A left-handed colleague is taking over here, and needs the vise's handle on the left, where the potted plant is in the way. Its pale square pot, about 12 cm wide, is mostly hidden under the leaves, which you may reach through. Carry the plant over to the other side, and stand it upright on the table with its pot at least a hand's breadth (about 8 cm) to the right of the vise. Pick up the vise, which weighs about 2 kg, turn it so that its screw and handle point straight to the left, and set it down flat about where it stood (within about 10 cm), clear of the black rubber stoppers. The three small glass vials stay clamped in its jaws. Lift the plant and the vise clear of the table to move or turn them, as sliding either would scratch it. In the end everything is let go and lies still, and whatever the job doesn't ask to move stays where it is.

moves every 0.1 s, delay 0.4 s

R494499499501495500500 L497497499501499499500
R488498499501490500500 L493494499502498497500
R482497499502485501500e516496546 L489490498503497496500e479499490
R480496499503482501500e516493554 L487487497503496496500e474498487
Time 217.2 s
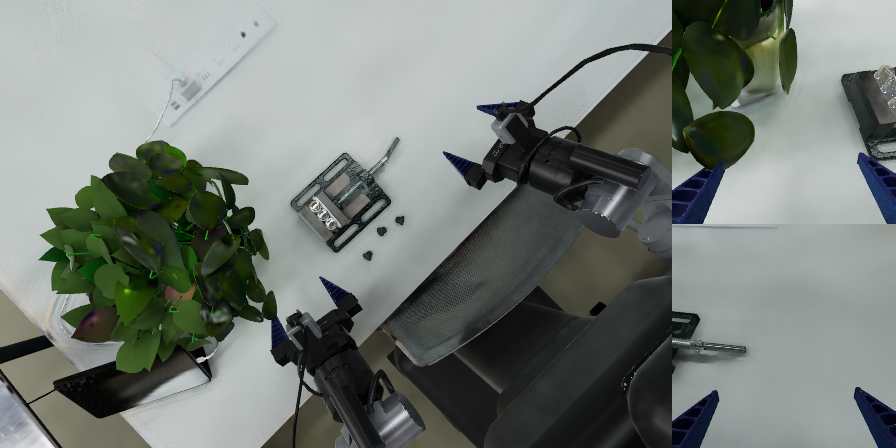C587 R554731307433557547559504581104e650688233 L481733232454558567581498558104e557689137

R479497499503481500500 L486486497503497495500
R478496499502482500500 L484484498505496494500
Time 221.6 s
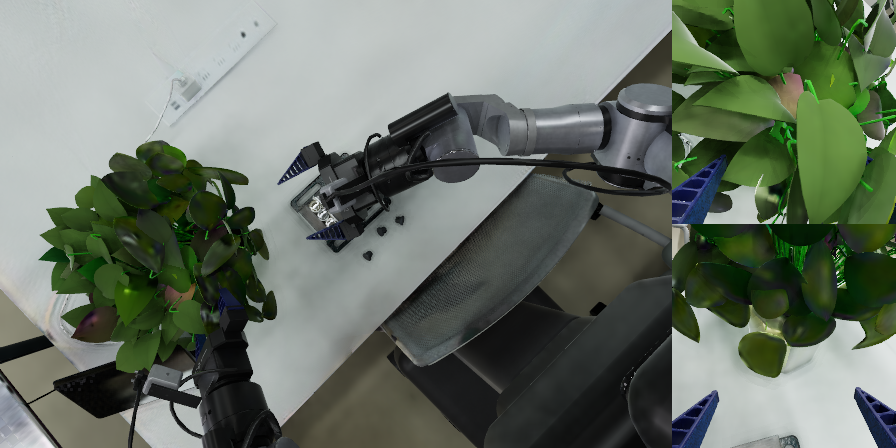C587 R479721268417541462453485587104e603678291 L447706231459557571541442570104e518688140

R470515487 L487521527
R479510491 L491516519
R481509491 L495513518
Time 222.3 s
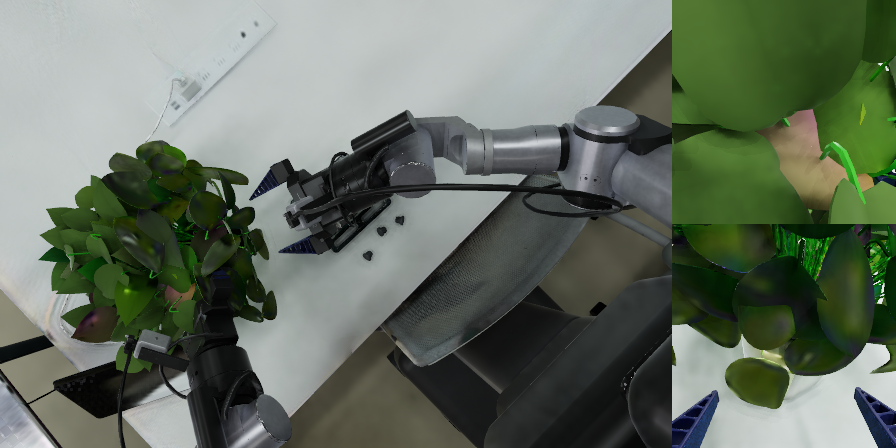C587 R465728261417541462452484586104e587678282 L440715242458557571540442571104e514690150

R495501494 L504502508
R497500496 L504501506
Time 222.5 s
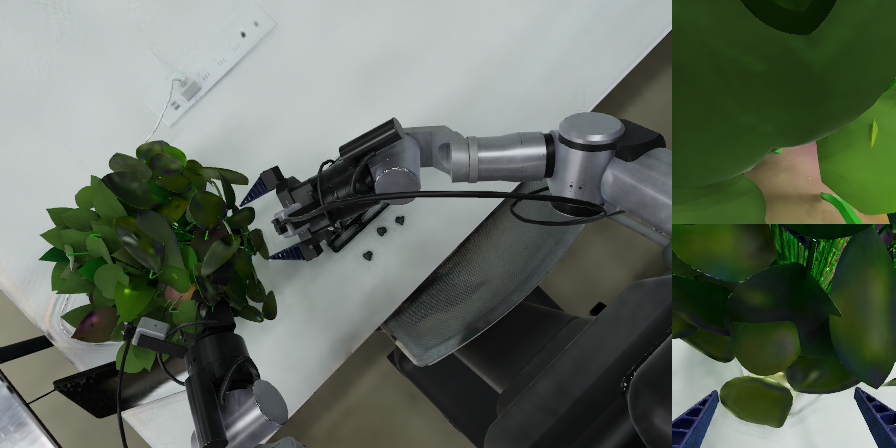C587 R460729258417541462453484587104e582676280 L439718246459557571540442571104e513690153

R497500495 L504500506
R497498493 L505499507
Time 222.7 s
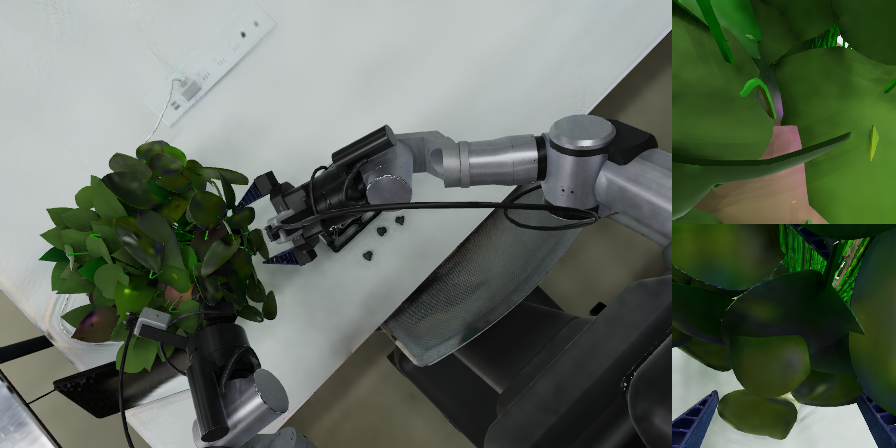C587 R459730256417542463453484587104e580675279 L439718249459557571540442571104e513691155

R497497491 L508498509
R497495489 L508497510
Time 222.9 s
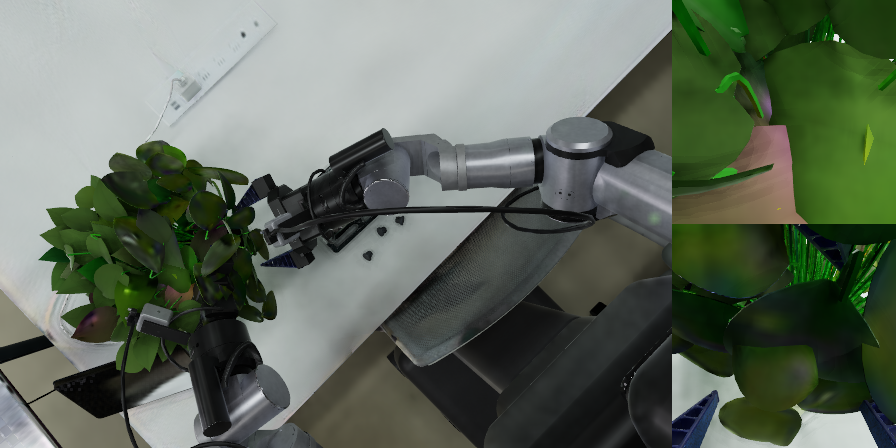C587 R458730255417542463453484587104e579675279 L440719250459557571540442571104e513691156

R497493486 L510495513
R497487486 L509489513
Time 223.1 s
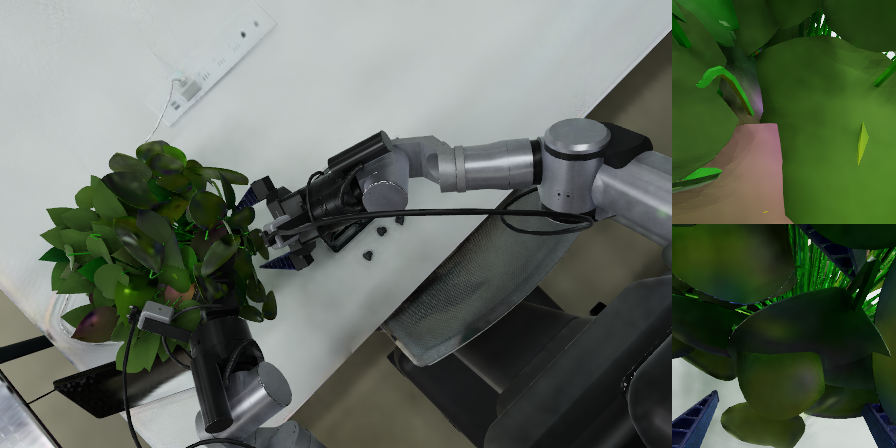C587 R458730254417542463453484587104e579675278 L440719250458558570540442571104e513691157

R496482486e496487512 L509484514502503500500
R495469486499497503500e496481520 L508471513503503500500
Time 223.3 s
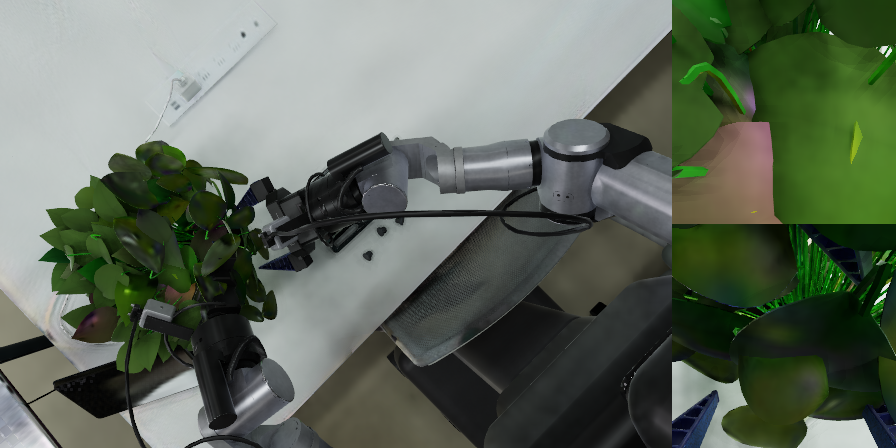C587 R457730254417542464454484587104e579675278 L440719251457558569539443572104e514692157

R495459486500497503500 L507461512503502500500
R496451485501497503500 L507454512504502501500
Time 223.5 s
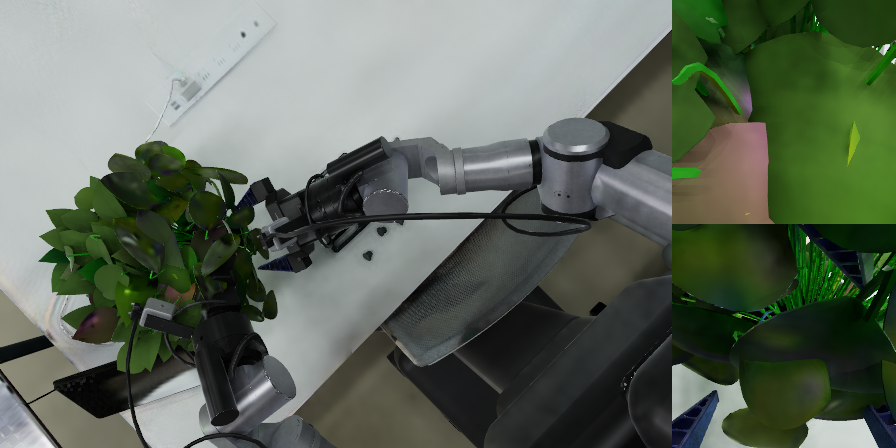C587 R458730255417543465455485588104e579674280 L441719251457559568538444573104e513692158

R497447485501496503500 L507450511504503501500
R499465482499496502500 L508468510503503500500
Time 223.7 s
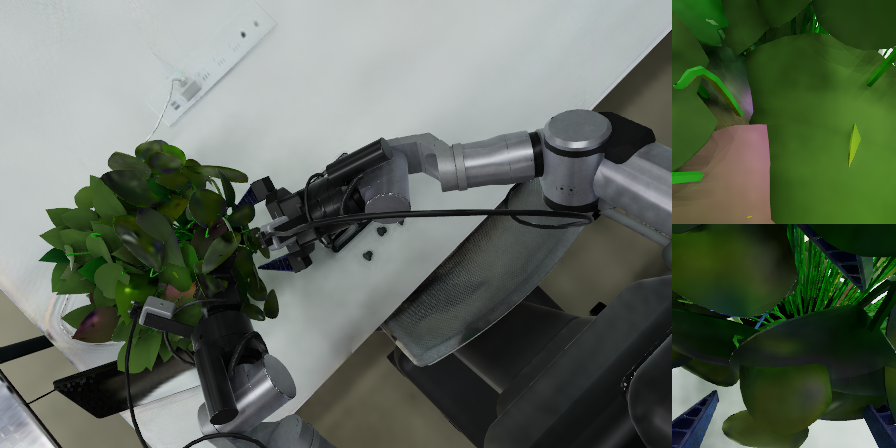C587 R458725255417543465455486588104e579670285 L441714251458560568538444573104e511691159

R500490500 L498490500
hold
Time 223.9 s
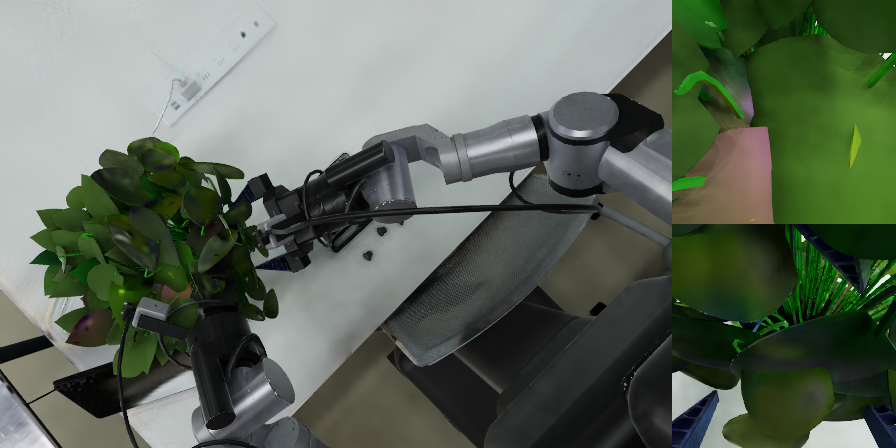C587 R457718256416543466456484588104e578667288 L441708251457559568538443573104e509690160

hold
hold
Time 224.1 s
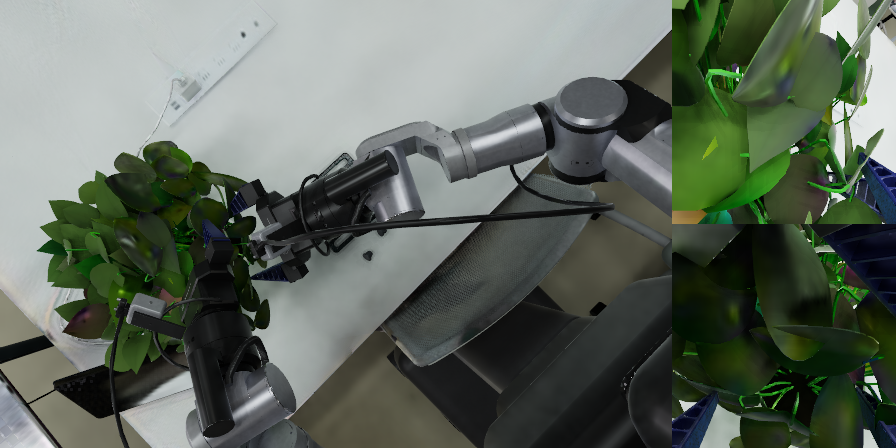C587 R456710251417541462453484587104e578664290 L443699254459557571540441570104e507689160

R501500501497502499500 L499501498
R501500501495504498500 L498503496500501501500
